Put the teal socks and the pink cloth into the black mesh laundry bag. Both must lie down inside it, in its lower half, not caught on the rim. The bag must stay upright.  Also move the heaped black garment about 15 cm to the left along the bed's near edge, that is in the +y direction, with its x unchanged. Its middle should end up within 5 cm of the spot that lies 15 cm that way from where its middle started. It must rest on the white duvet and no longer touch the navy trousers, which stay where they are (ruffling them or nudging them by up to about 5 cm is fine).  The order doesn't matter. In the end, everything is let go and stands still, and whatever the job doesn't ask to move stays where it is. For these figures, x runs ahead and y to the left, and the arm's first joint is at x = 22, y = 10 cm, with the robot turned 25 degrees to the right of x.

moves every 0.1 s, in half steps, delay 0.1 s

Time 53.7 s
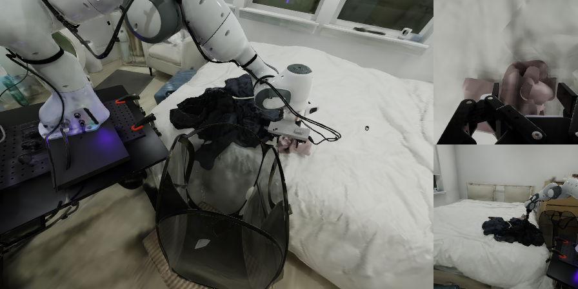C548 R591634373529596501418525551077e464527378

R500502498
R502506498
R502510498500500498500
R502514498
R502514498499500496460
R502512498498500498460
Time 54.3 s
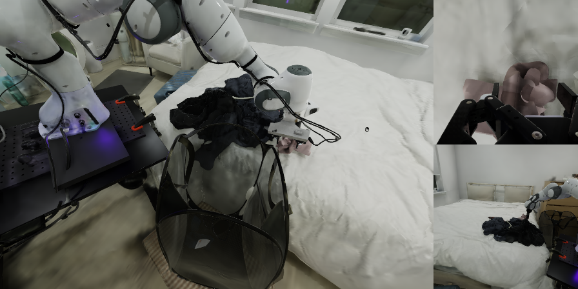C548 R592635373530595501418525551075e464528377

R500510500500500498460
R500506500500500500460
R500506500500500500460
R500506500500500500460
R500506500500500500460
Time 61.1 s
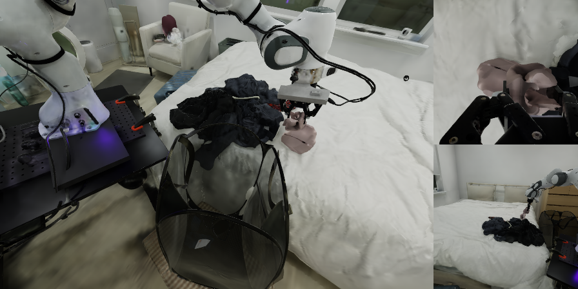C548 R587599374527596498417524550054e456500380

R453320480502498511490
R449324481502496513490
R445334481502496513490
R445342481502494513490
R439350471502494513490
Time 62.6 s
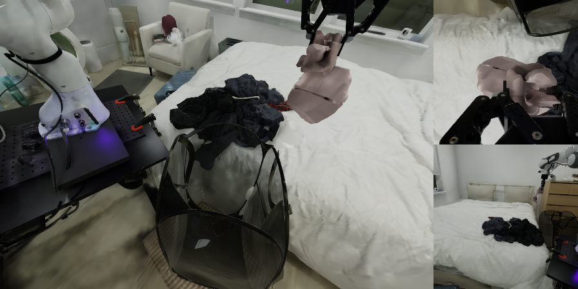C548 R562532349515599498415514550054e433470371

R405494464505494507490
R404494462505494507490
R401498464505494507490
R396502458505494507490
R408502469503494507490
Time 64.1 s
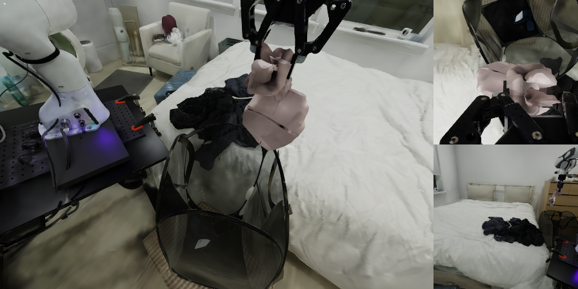C548 R525534319505600499414505550054e412458367

R431570478504494503490
R442560486504494503490
R450568494504494501490
R459576500504494501490
R464588505504494503490
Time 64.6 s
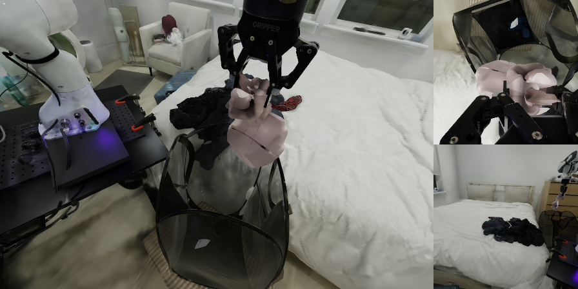C548 R518545313502600499413502550054e411458366

R470576506504496503490
R476582507504496503490
R482588507
R484598507504496501490
R486584507504496501490
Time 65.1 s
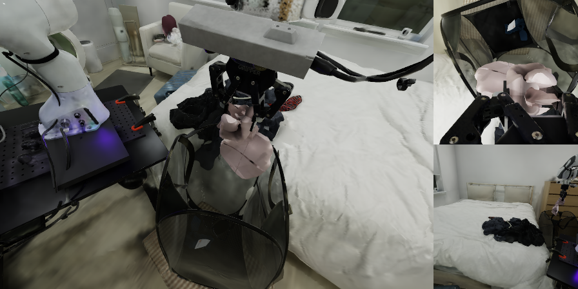C548 R515559312500600499413501549054e413459365

R488586510506496501490
R490588510506496501490
R489594512506496501490
R489580514506498501490
R489584514508498502490
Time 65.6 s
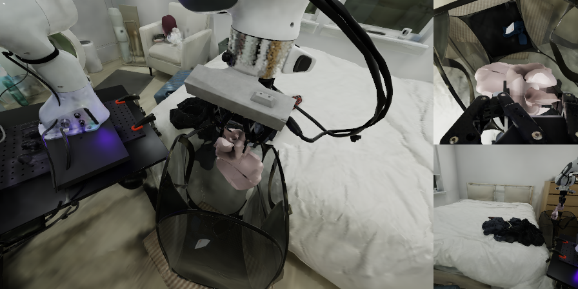C548 R515575312497600498412499548053e419462364

R491588514508498500490
R493596515508498500490
R491580514506498499490
R491584514506498501490
R491586514506498499490
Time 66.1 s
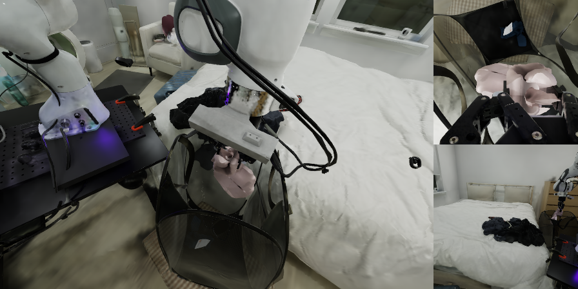C548 R515591312495600499412496548053e427467363

R491594514508498500490
R491578514508498500490
R489582512506500501490
R491584513506500501490
R496592511506500501490
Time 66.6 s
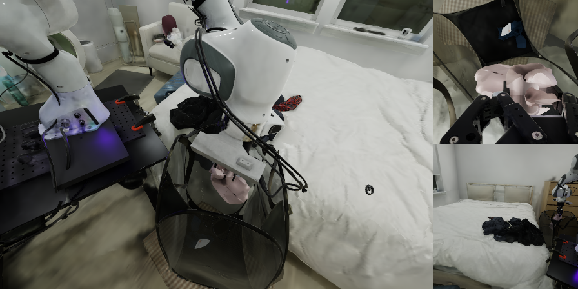C548 R514606312493600499412495547053e434472361

R498578512506500499490
R498582508506498499490
R501584506506498499490
R501592504506500501490
R501576504506500501490
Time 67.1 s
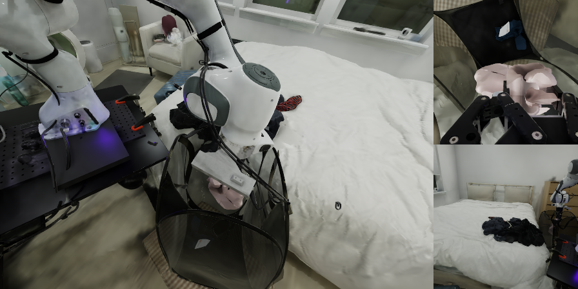C548 R513621313492600499412493547053e441480359

R503580505506500501490
R505584505506500499490
R505592505506500499490
R503578505506500499490
R502576502506500499490
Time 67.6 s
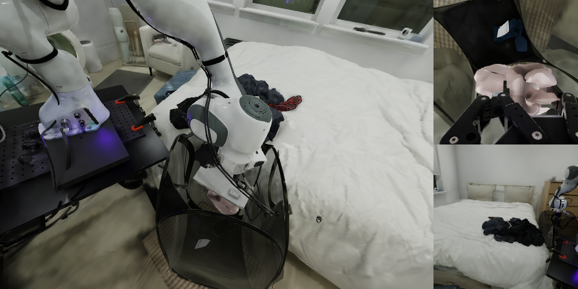C548 R513636313490599500412491547053e447489356

R504570503506500499490
R504562503506500499490
R504548503
R504542503
R503534505
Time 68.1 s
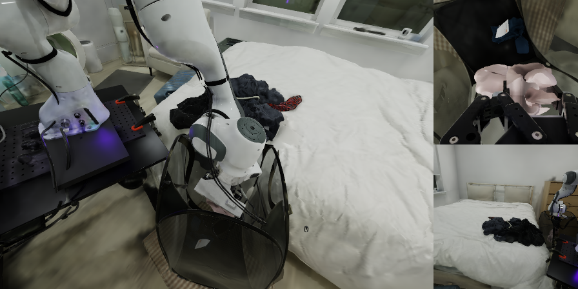C548 R513648313488599501413489547053e452498354

R503530505
R503526505
R501524504506500499490
R501522504
R499520506
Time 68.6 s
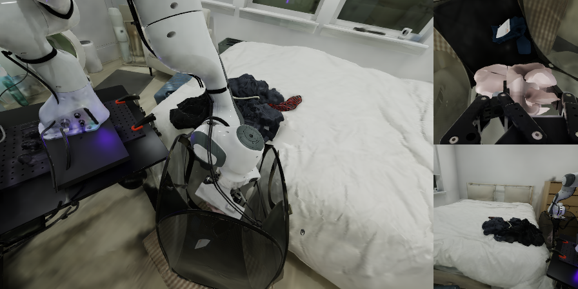C548 R513654313488599501413489547053e454502353

R499520506
R498514508506500499535
R499508506504500499535
R499504506504500499534
R496500507504500499525
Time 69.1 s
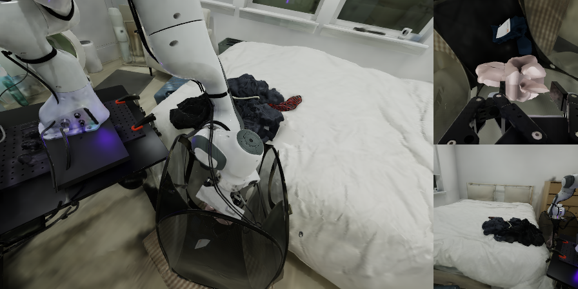C548 R514656313488599501412489547067e454504352

R496502507504500499516
R494502507504500499506
R494502507
R493502507
R493500505
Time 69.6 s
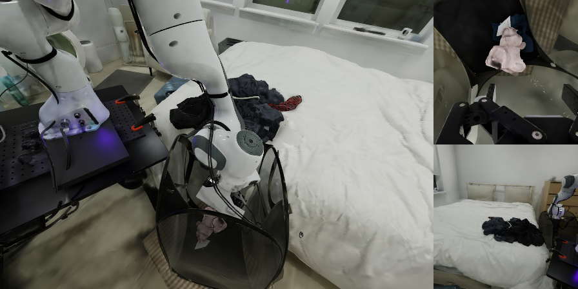C548 R514656313488599502412489547087e454505352

R493500503
R495498503
R495498503
R496498501
R498496502
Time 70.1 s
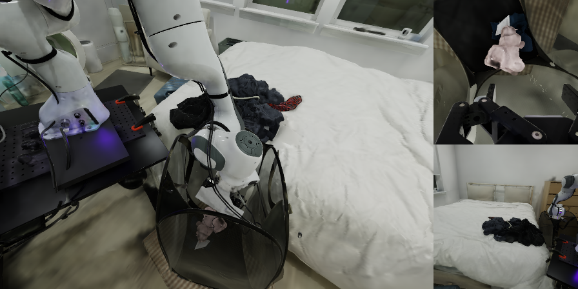C548 R514657313488599503412488547087e454505352

R498496500
R500496500
R500496500
R500496500
R500496500
R500496500
R500496500
R500496500
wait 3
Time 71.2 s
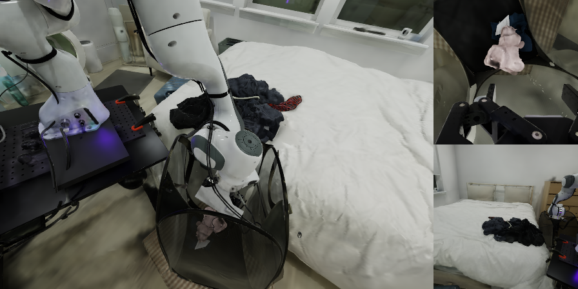C548 R513656313488599503412488547087e454504352

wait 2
R500452500
R500404500499500496500
R498360500
R494332501499500496500
R483320503
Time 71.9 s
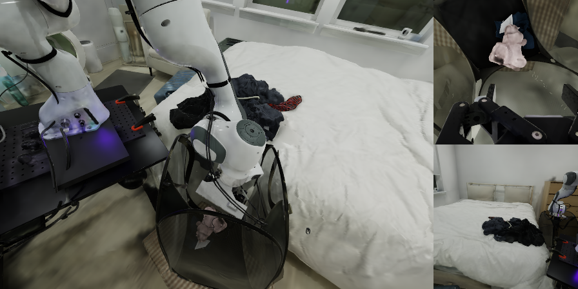C548 R516646313492600503412492547087e451496353

R477322503498498500500
R474326505498508502500
R474332507497516504500
R474336507497532505500
R478336508497542505500
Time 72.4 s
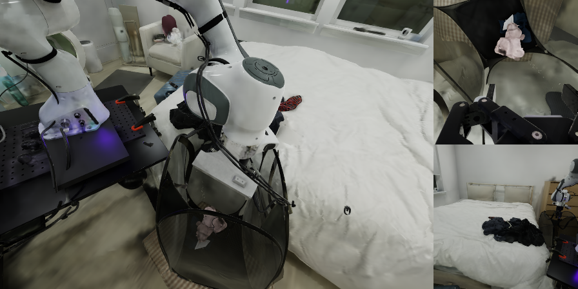C548 R516613313496600503414495551087e437476358

R480340510496550507500
R482344511496554507500
R481358525494556507500
R480372537495558505500
R477398561495558505500
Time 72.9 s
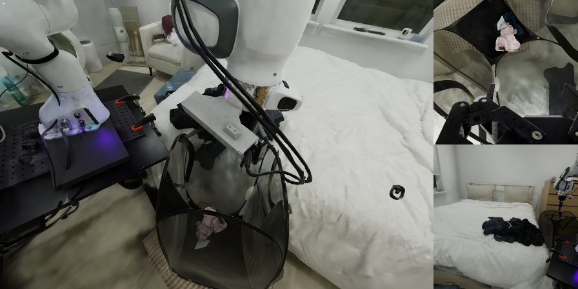C548 R515584315497600504433495574087e423464363

R472416578495558505500
R467444589494554507500
R465464593496548507500
R465478591497544505500
R466488589497542505500
